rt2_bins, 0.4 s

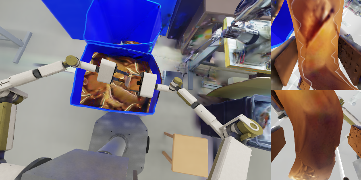R 476 -55 189, -7 95 29, -92 5 -39, 84. L 513 -29 149, -1 -94 -34, 60 -28 75, 49. Camera 260 -132 816, 26 4 -96, 16 -99 0

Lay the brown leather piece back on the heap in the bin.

0 129 115 125 128 128 128 0 128 133 129 129 127 128 128
